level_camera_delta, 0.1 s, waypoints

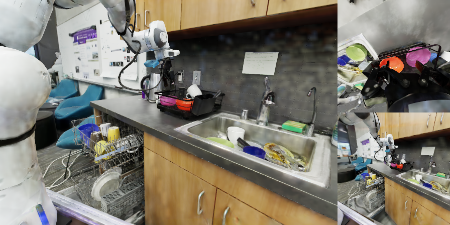R 8 120 953, 22 97 11, -42 -1 91, 87. Camera 296, 1 27 96, 100 -3 0

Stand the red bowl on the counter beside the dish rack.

R564528552509515491500
